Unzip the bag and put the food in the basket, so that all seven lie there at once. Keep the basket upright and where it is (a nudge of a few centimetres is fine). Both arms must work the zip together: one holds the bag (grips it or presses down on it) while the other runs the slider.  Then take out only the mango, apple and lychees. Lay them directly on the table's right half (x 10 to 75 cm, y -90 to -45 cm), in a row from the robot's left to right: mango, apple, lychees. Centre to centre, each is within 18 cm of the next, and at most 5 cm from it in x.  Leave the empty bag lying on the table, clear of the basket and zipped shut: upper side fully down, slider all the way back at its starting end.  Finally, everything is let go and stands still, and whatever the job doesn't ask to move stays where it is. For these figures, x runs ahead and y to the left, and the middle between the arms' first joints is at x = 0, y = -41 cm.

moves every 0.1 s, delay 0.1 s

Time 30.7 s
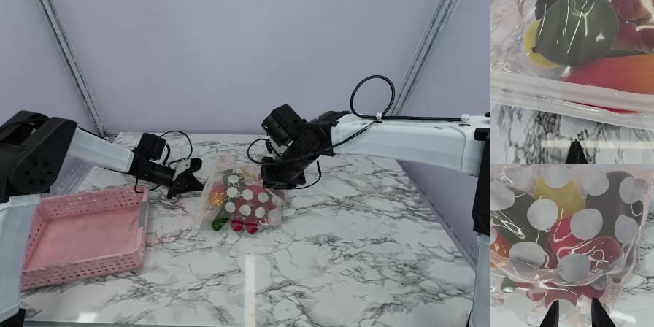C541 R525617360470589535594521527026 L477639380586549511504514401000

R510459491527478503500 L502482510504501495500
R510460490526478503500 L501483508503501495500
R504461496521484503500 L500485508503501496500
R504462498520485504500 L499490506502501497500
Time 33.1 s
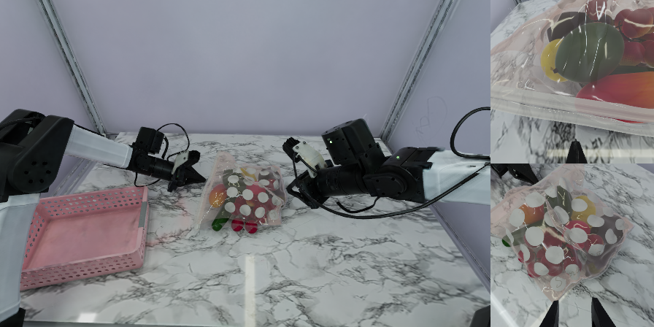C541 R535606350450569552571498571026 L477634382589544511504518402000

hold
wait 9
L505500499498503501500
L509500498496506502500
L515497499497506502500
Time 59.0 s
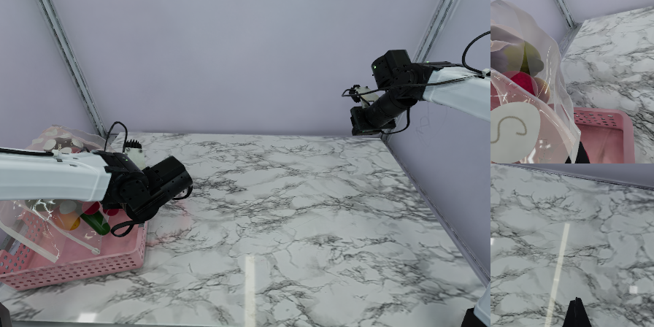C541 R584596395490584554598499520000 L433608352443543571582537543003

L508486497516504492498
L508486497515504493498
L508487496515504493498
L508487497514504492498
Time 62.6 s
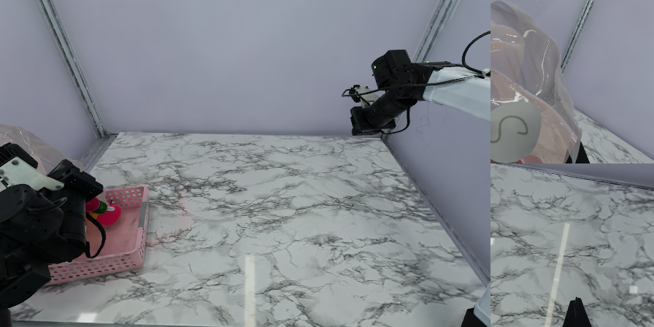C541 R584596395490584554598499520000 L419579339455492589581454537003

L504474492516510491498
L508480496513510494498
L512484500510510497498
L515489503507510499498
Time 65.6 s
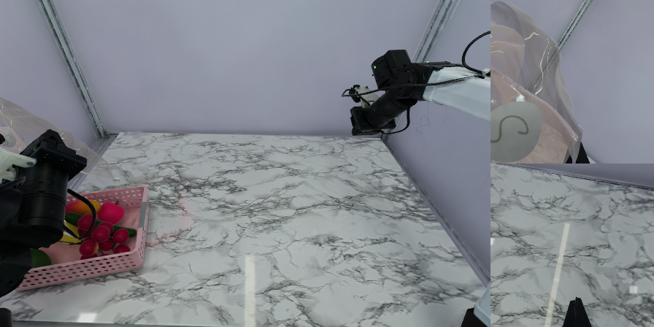C541 R584596395490584554598499520000 L424561339464483592579443521003

L538498521488507522498
L536495519490506519498
L538494519491507519498
L540497519490507520498
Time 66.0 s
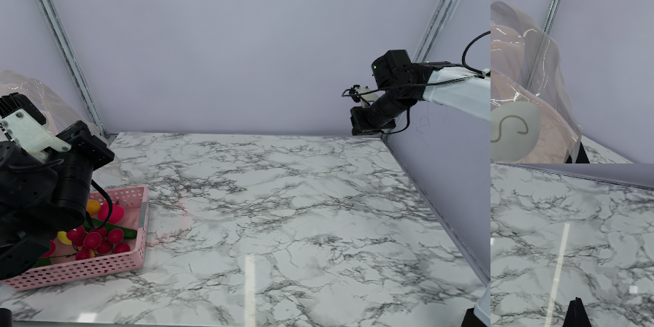C541 R584596395490584554598499520000 L434560345472487595589460521003

L535498517491507518498
L538498517491507518498
L539500518491508519498
L535500516492507517498
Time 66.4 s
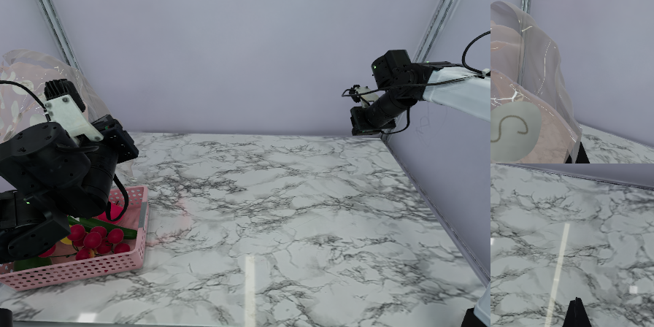C541 R584596395490584554598499520000 L446560351481493598596478517003

L537503516491507518498
L538505515491507519498
L534503513492506516498
L536506513492507518498
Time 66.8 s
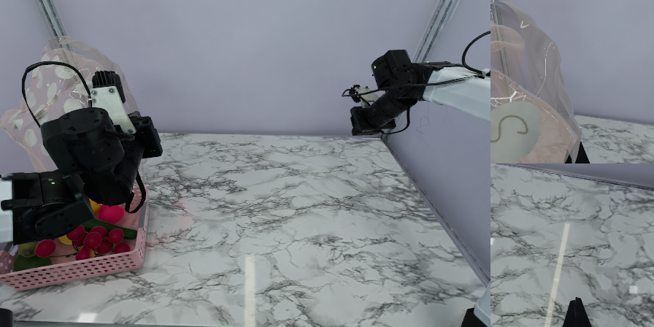C541 R584596395490584554598499520000 L456561355488499599599493512003

L537508513491507519498
L532505511493506516498
L535509511492507517498
L535512510491507518498
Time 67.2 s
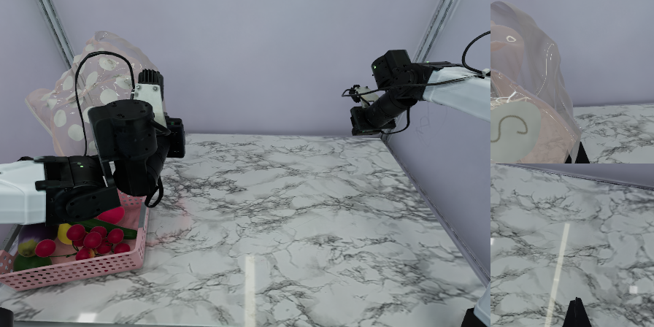C541 R584596395490584554598499520000 L467564359495506600599509505003

L530509510493506515498
L533512509492507516498
L533516508492507518498
L529511507494506515498
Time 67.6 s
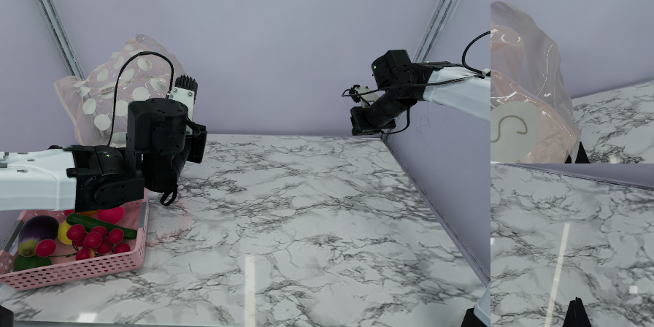C541 R584596395490584554598499520000 L479570362502516599597525494003

L531515507493507516498
L531518506492507518498
L527512506494505514498
L529516504493506516498
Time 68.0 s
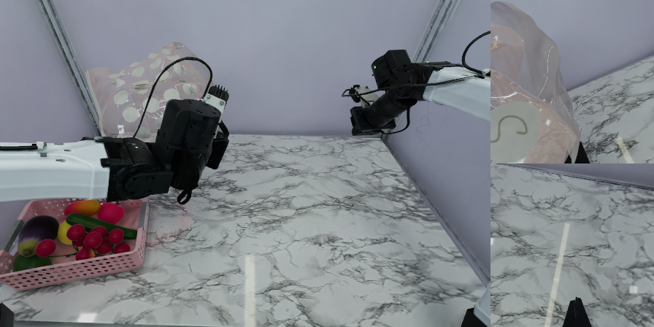C541 R584596395490584554598499520000 L490575364507525597591538484003

L529521503492507517498
L524516503494506515498
L526520502493507516498
L526524500492507518498
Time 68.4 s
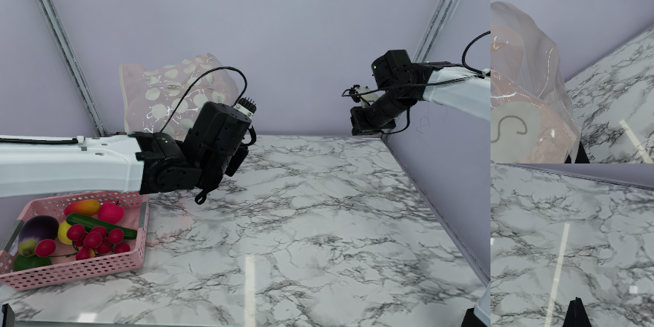C541 R584596395490584554598499520000 L497582364509534594584548474003

L522517501494506514499
L523522499493507515499
L522527498492508517499
L519519500494506514499
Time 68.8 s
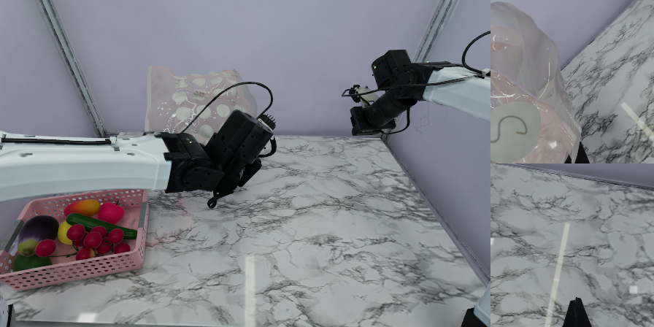C541 R584596395490584554598499520000 L505589363511544589574556463003

L521524497493507516499
L520529494492508517499
L517521496494506514499
L516527494493507516499
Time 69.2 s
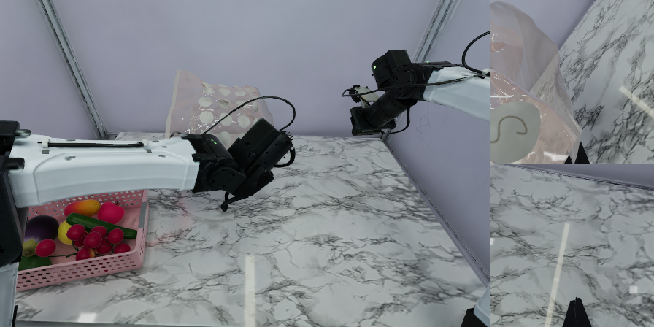C541 R584596395490584554598499520000 L513599361511554583561563451003

L515530493492508517499
L512523496494507514499
L512528493493507516499
L511532490492508517499
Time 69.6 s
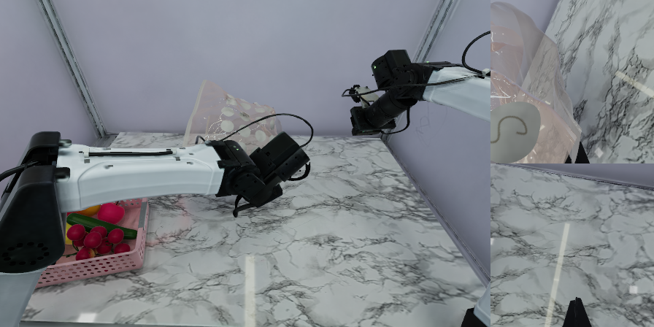C541 R584596395490584554598499520000 L517608359509563577548565441003

L511523493494507514499
L509530489493508516499
L507533488492508518499
L505524492494507514499
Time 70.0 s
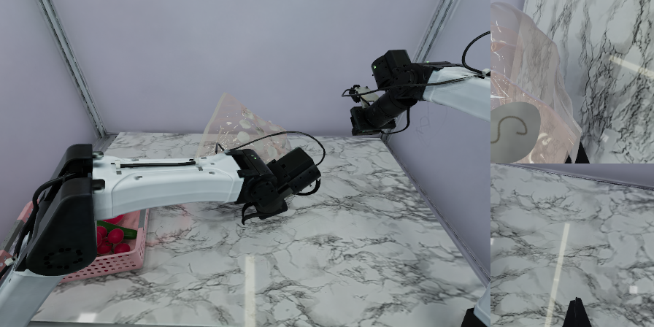C541 R584596395490584554598499520000 L521616355506570571536565433003

L503530494495505513499
L499531495496504511499
L501523499498503507499
L501522501499502505499
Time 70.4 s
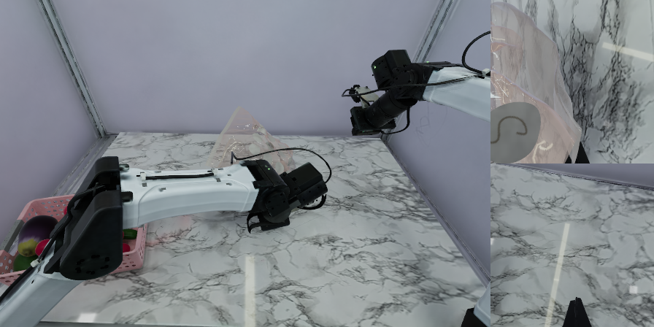C541 R584596395490584554598499520000 L522626352502576565524563426003

L501519502500501504499
L501518504501500503499
L501518504502500503499
L502513504
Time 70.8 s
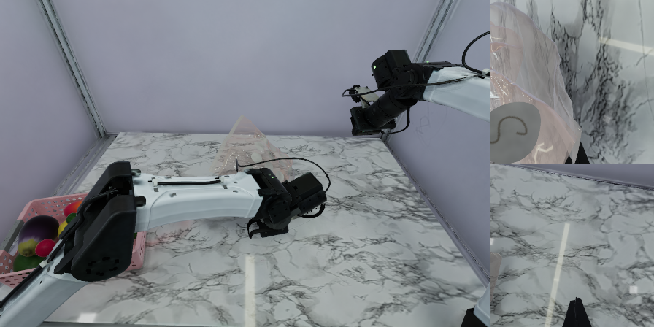C541 R584596395490584554598499520000 L522632352499578563521562424003

L502509505
L503508505503500499499
L502511505503500500499
L500514505
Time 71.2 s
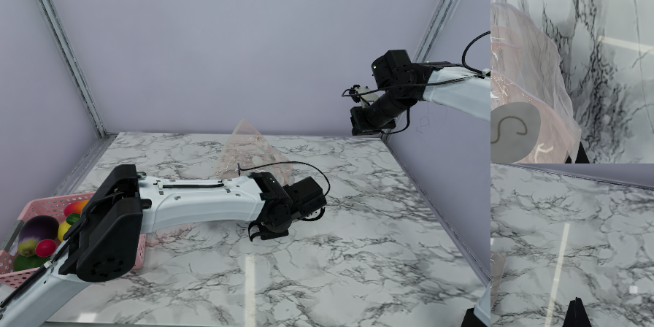C541 R584596395490584554598499520000 L522634352499578563521562424003

L499517504
L498517504
L498515504
L498511504
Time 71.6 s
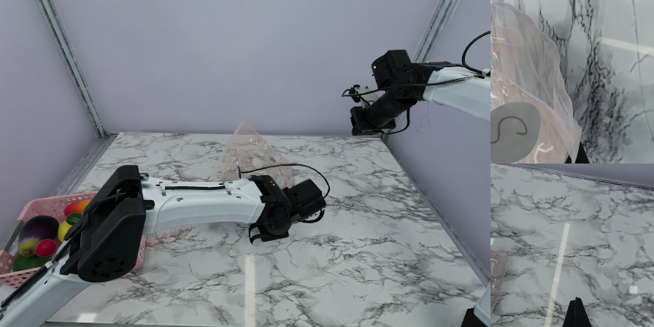C541 R584596395490584554598499520000 L523636352500578563521562424003

L499509504
L498508504
L498509504
L498508504
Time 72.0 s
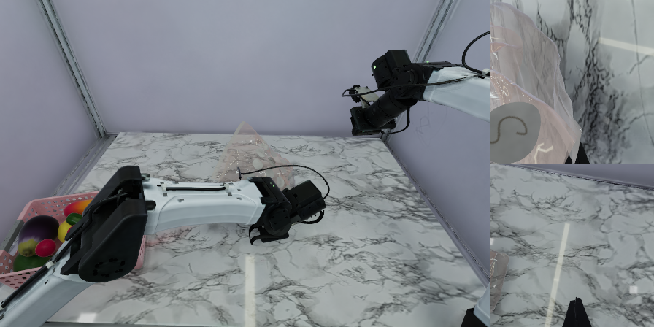C541 R584596395490584554598499520000 L523637352500577563521562425003

L497507503
L497505502
L497503501
L497502500
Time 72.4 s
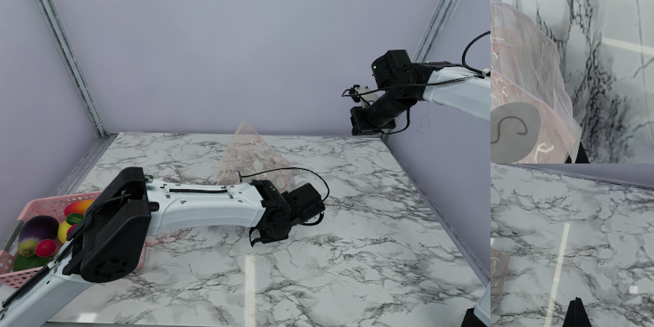C541 R584596395490584554598499520000 L523638353500576565521564426003

L497502500
L497502500
L497502500
L497502500
L497502500
L497502500
L497502499
L498501499
L498501499
L498501499
L498501499
hold
L499501500500500500523
L499501500500500500523
L499501499499500500518
hold
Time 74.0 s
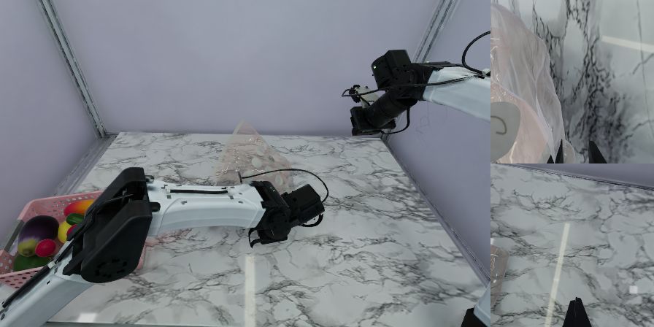C541 R584596395490584554598499520000 L522639352499576565520564426023

L502498500
L502498500
L503490493
L503483486
L503475480
L504467475
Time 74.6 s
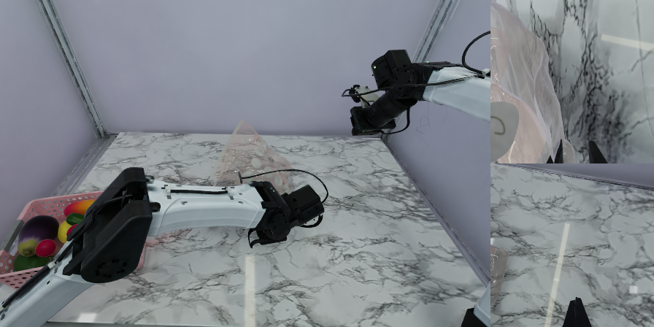C541 R584596395490584554598499520000 L522639352498576565519564425024

L503459472501500497500
L502451472501500495500
L491445476501501491500
L481443479501502488500
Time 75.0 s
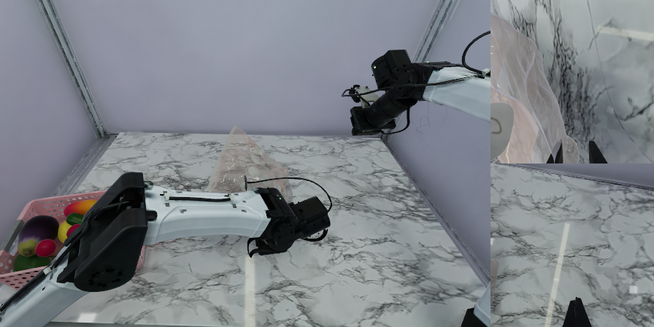C541 R584596395490584554598499520000 L520637343494578562514562423024

L475446483500502487500
L481445489501503482500
L484449493501504481500
L481456493501505483500
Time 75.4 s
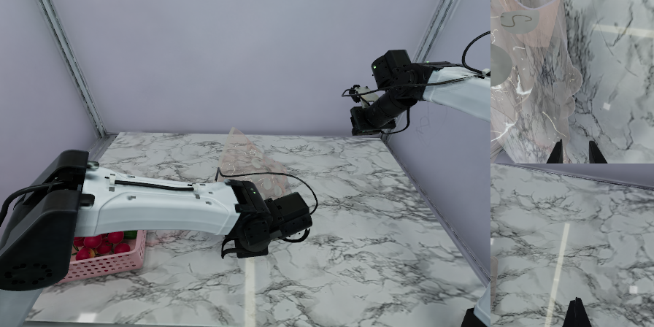C541 R584596395490584554598499520000 L508629336496581559513559420024

L479456500500506482477
L478456506500507481477
L478457511499508481488
L479458516499509480500
